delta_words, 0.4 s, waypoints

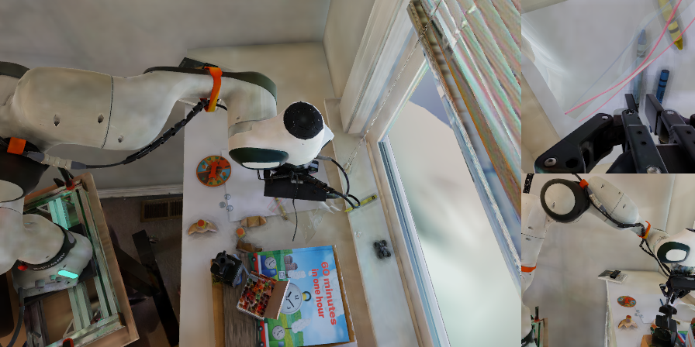R 82 813 418, 2 98 20, -99 -1 11, 16. Camera 850, 1 89 46, 100 -1 0

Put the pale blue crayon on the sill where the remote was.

R left 5 down 23 away 1 tipaway 0 open 1
